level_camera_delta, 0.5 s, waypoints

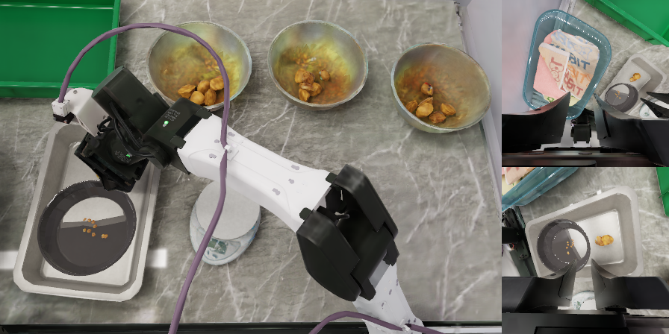R -174 749 279, -68 73 2, 28 24 93, 29. L -429 628 233, -20 87 44, 90 -1 43, 46. Camera 848, 7 93 37, 100 -8 0

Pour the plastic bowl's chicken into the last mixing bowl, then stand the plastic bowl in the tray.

R570430485505500505501 L500500500500501500501
